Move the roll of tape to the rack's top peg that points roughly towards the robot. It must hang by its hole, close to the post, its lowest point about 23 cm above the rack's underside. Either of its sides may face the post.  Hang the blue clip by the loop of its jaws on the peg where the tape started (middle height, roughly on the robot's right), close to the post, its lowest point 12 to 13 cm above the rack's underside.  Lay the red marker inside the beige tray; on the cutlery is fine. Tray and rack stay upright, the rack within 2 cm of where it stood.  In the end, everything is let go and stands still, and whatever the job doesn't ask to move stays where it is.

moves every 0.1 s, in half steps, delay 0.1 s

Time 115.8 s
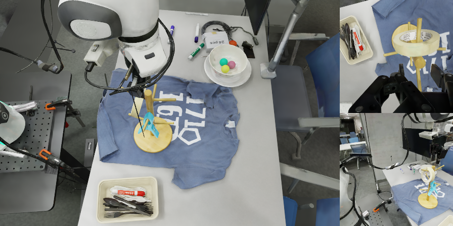C563 R483653347498600500531501595050e367561347

R524510519502488496500
R524508517502488496500
R524508517502488496500
R520508516502490496500
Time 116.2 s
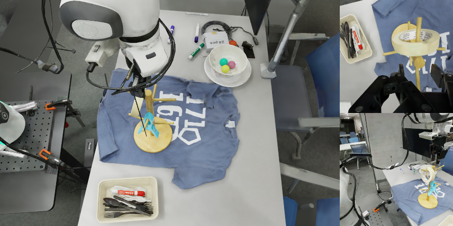C563 R484653348499600500528501596050e367561347

R515506512502494498500
R511502505
R506498501
R504494500
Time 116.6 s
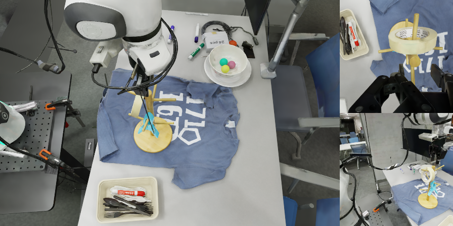C563 R485655349500600500525500597050e368561347

R504494500
R500496500
hold
hold
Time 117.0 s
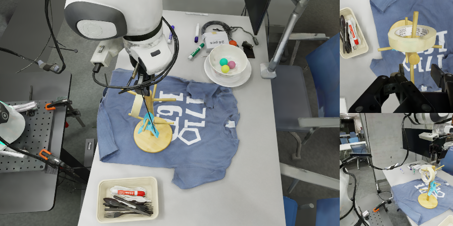C563 R486654349500600500525500597050e369562347

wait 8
R498518498
R498534498
R498546500
R498552500
R502548500
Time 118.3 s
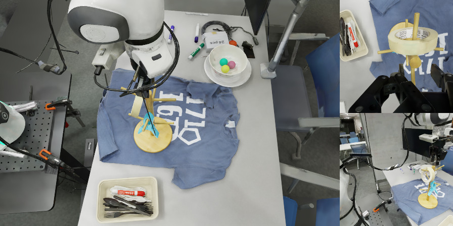C563 R485658349497600501526500597050e370562347

R502540500
R504528500499500494500
R502524500499500492500
R502524500499500492500
